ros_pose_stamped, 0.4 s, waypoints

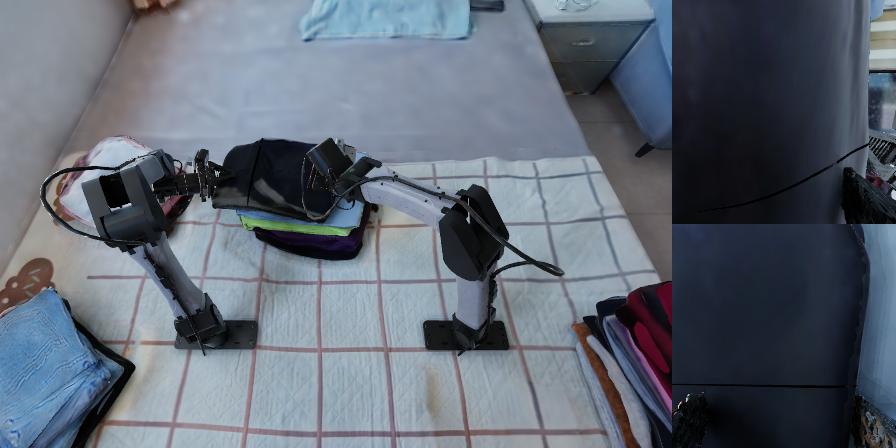R 381 29 136, 60 24 -77, -9 -93 -36, 73. L 401 302 115, 33 -89 -32, 1 -34 94, 61. Camera -137 -11 848, 48 2 -88, 1 -100 -2
right_pose: {position: {x: 0.3808, y: 0.0290, z: 0.1364}, orientation: {x: -0.934, y: 0.102, z: -0.302, w: 0.159}}
right_gripper: {position: 0.0729}
left_pose: {position: {x: 0.4008, y: 0.3023, z: 0.1145}, orientation: {x: 0.807, y: 0.101, z: 0.133, w: 0.566}}
left_gripper: {position: 0.0605}

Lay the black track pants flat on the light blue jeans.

right_pose: {position: {x: 0.3803, y: 0.0331, z: 0.1344}, orientation: {x: -0.935, y: 0.099, z: -0.298, w: 0.164}}
right_gripper: {position: 0.0722}
left_pose: {position: {x: 0.4013, y: 0.2985, z: 0.1217}, orientation: {x: 0.791, y: 0.101, z: 0.135, w: 0.588}}
left_gripper: {position: 0.0192}
